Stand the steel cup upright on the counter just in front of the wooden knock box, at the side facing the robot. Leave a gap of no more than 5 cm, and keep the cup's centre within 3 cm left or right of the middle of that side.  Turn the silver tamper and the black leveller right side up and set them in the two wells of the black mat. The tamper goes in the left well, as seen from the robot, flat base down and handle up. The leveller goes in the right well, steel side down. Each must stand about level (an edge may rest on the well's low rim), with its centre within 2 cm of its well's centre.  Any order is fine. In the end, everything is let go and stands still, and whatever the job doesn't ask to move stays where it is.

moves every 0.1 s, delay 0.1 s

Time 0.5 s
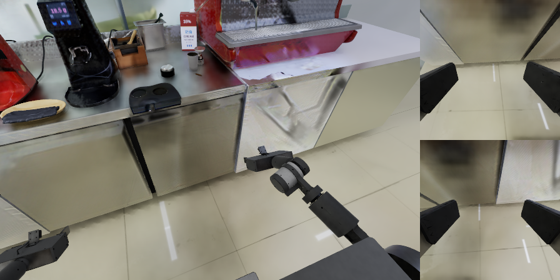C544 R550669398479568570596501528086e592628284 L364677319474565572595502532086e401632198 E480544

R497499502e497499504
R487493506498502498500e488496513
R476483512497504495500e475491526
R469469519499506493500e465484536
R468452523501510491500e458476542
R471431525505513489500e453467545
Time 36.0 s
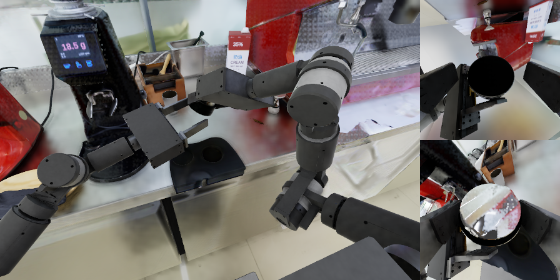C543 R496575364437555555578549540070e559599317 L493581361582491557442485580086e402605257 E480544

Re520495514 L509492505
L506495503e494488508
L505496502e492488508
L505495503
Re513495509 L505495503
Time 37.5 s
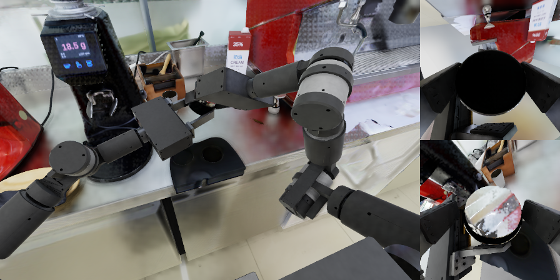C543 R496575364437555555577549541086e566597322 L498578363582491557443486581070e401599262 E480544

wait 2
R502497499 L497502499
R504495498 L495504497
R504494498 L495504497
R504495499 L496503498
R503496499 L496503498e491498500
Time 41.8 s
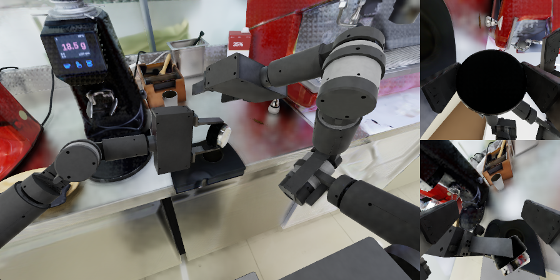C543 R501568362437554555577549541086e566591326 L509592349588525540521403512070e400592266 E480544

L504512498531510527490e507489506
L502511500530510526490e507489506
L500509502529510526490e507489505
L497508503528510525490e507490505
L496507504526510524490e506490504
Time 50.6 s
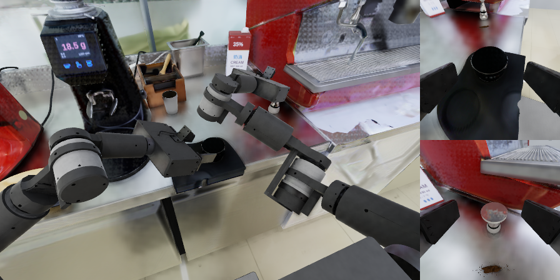C543 R559587408564537568572502431086e559590322 L497602347564557552563501422086e403591267 E480544

R504497500501501497500e500500500
hold
hold
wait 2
R502505502
R503509504501501500500
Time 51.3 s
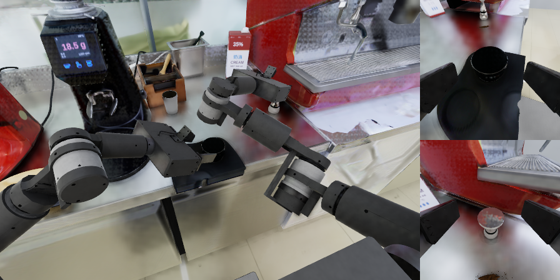C543 R560587408565534568572501430086e559591322 L497602347564557552563501422086e403591267 E480544

R504510505
R505510504
R505510504500501500500
R505510505
R505510505500501499500
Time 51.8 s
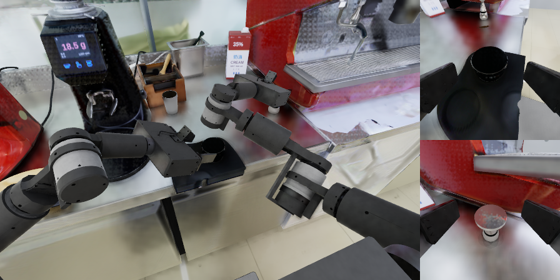C543 R562592411567533567570501429086e560593322 L497602347564557552563501422086e403591267 E480544

R505510504
R505510504501501500500e507500503
R505510504e507499503
R505509504
R504508504
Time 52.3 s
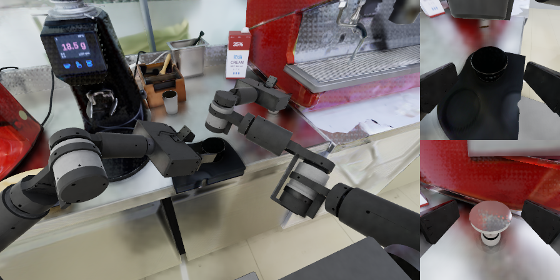C543 R564597413567533566570502428086e562593322 L497602347564557552563501422086e403591267 E480544

R503506503500500500495
R502505502500500500495
R501503501500500500461
R501501500500500500462
R500500500500500500484
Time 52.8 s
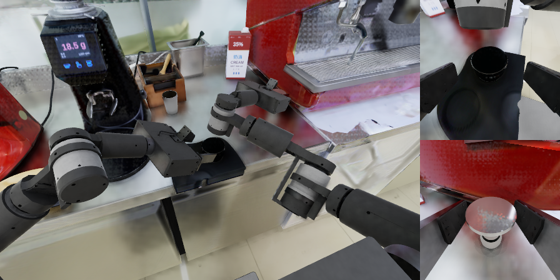C543 R565599414567532566570502428058e563594322 L497602347564557552563501422086e403591267 E480544

R500500500500500500488
R500500500500500500488
R500500500500500500488
R500494500
R500489500
R500487500
R500485500
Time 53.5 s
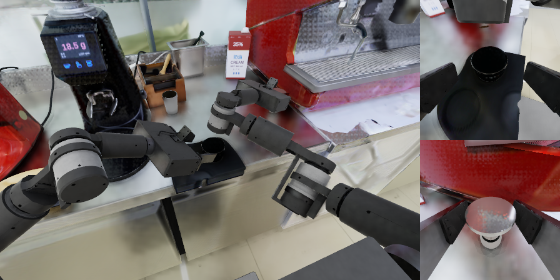C543 R565596414567533566570501428058e563593323 L497602347564557552563501422086e403591267 E480544

R500485500
R500485501
R499486500
R498486499
R498491498
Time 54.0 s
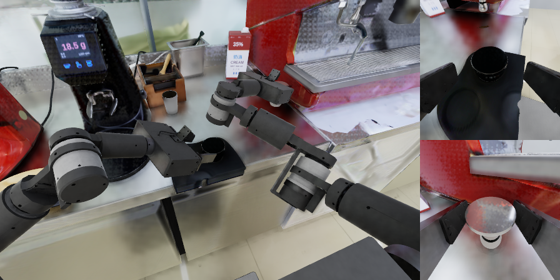C543 R565590414568533566569501428058e562590324 L497602347564557552563501422086e403591267 E480544

R497496497
R497498497
R497498497
R497498498e501496502
R497498498e501496502
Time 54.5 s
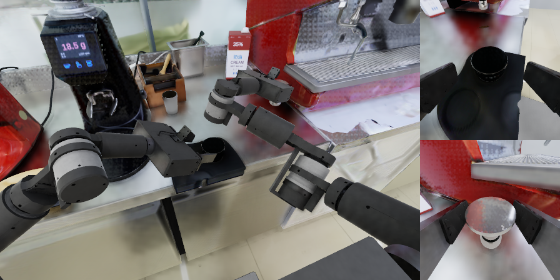C543 R563589412567533566570501428058e561589324 L497602347564557552563501422086e403591267 E480544

R498498498
R496495496
R494492494
R496494497
R499498499
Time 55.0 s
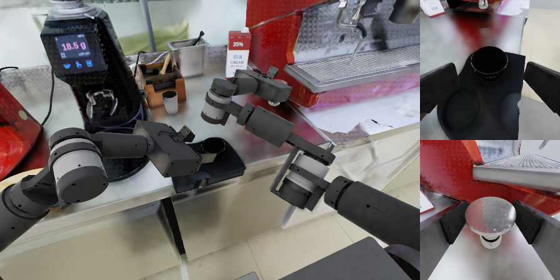C543 R562587410568533566569501428058e561588324 L497602347564557552563501422086e403591267 E480544

hold
hold
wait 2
L499499501497499498500e500499501
L495497504490494491500e499500500
L491493508482489482500e497503498
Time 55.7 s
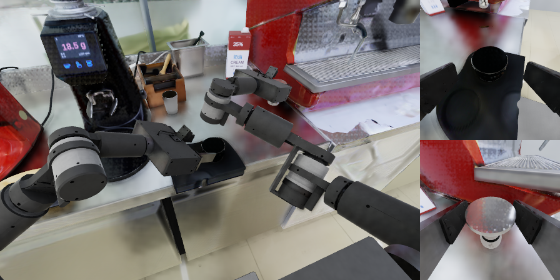C543 R562587410568533566570501428058e561588324 L496601348565556551566492425086e403592266 E480544

L487490512475485474500e496505496
L483486514469482468500e495507495
L479482516466481464500e495507495
L476478517465482461500e495508494
L474475517465484461500e496508494
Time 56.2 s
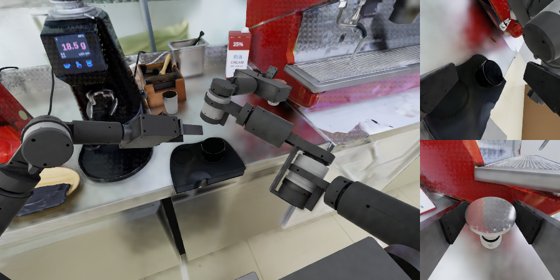C543 R562587410567533566570501428058e561588324 L484592356581537546550415481086e401594264 E480544

L474475516468486463500e497507495
L475477514474489468500e497507495
L479482511480492475500e499505496
L487489507488495485500e499503498
L495496503496499495500e500501499
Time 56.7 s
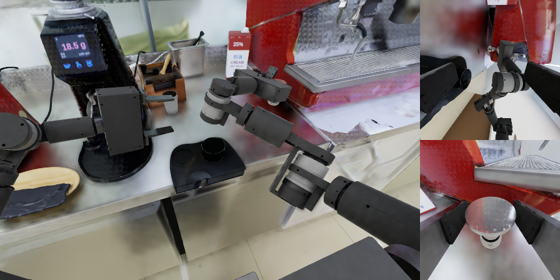C543 R562587410568533566570501428058e561588324 L475583362585517550507402520086e399597262 E480544

hold
hold
hold
hold
R498499500e498499500
R495498498503500501490e498500499
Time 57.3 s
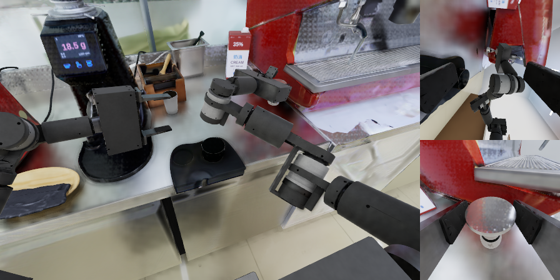C543 R562587410568533566569501428058e561588324 L474583362585517550507403521086e399597262 E480544

R489496496507500504490e498502498
R484495494510500506490e497503497
R479494491512499507490e496504496
R474493488514498508490e496506495
R470493485516497510490e495506494
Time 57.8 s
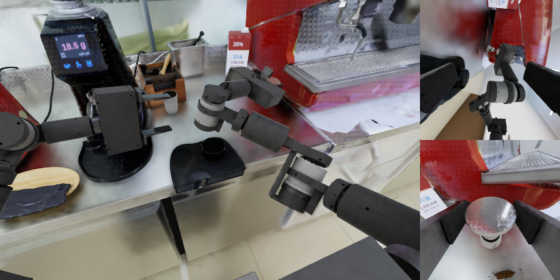C543 R551583405562526574569527432058e559590322 L474583362585517550507403521086e399597262 E480544

R467493482517496512490e495507493
R465494479517495514490e494507492
R462495476518495516490e493507491
R461496474518494517490e493507490
R461497471517493518490e493508490
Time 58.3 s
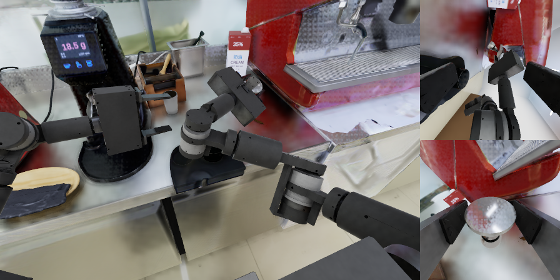C543 R532580393549516586560565454058e555594317 L474583362585517550507403521086e399597262 E480544

R462498468515492520490e494508490
R463500467514491520490e494508490
R465501466513491520490e494508490
R467502466511491521490e494507490
R469503466510491521490e494507490
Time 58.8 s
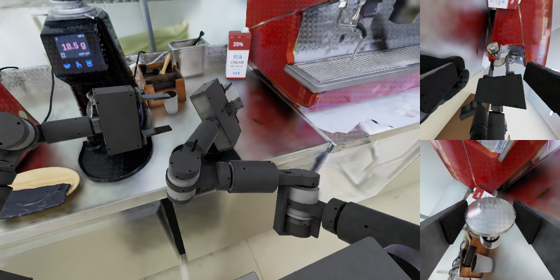C543 R513580375529509595534592481058e552597312 L474583362585517550507403521086e399597262 E480544

R473504467508491519490e495507490
R477504470506491518490e496506491
R480503473504492516490e496505492
R484503476503494514490e496504493
R487503480503495512490e497503494
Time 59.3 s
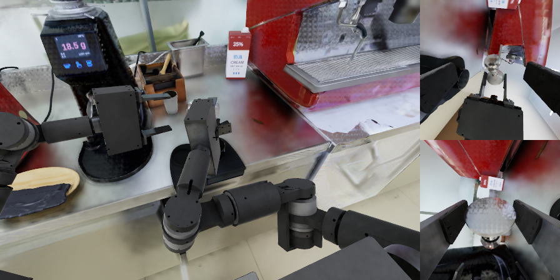C543 R503582361515507599508599492058e550600308 L474583362585517550507403521086e399597262 E480544

R491502486502496508490e498502496
R495502492500498505490e499501498
R498501497e499500499
hold
hold
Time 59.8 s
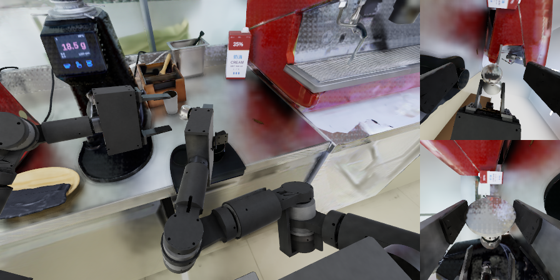C543 R501582357511507599501600493058e549600307 L474583362585517550507403521086e400597262 E480544

hold
hold
L505500500
L510500501500499499500
L512500501500499499493
L512500501500500499493e490495502
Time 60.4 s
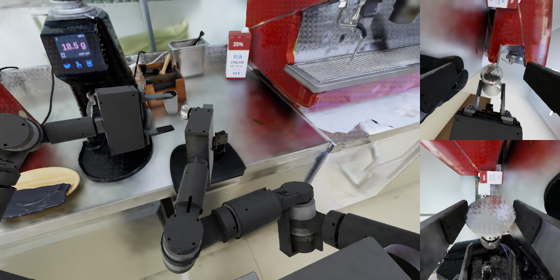C543 R501582357511507599501600493058e549600307 L477583362585516550506402521083e400597262 E480544

L512500501499500499493e487493503
L510501501499499499494
L512500501500499499493
L511501501500500500495e495495502
L507500500e490492503
